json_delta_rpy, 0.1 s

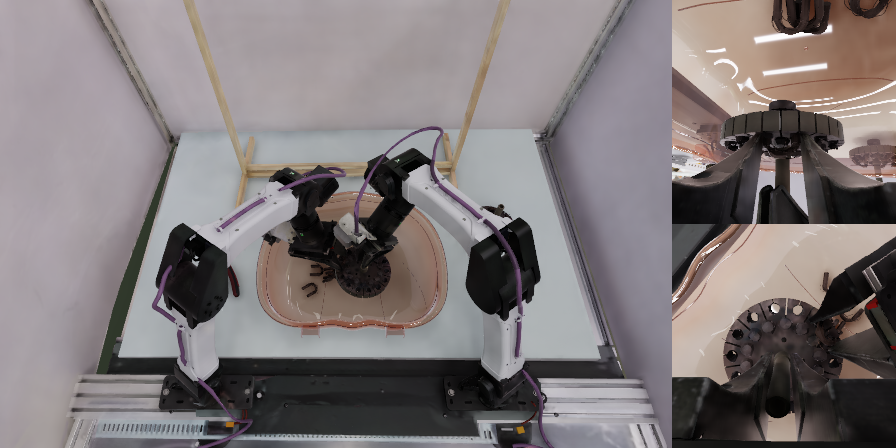R 243 -32 168, -47 56 -69, 76 65 2, 15. L 266 23 129, -13 -21 -97, 96 -26 -8, 30. Camera -160 -7 976, 52 3 -85, 1 -100 -4

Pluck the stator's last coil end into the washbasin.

{"right": {"rotation": {"roll": 0.1, "pitch": -0.1, "yaw": -0.2}, "grip": 0.00}, "left": {"position": {"x": 0.0, "y": 0.1, "z": -0.8}, "rotation": {"roll": 0.1, "pitch": 0.0, "yaw": 0.0}, "grip": 0.00}}
